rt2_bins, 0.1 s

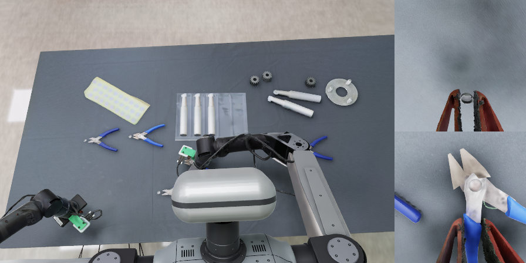R 365 28 29, 6 10 -99, 84 -54 0, 14. L 218 491 39, 1 -1 -100, -68 73 -1, 10. Camera 28 43 1165, 39 -1 -92, -7 -100 -2

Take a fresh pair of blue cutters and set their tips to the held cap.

0 128 128 127 127 128 128 255 127 131 123 128 128 128 255
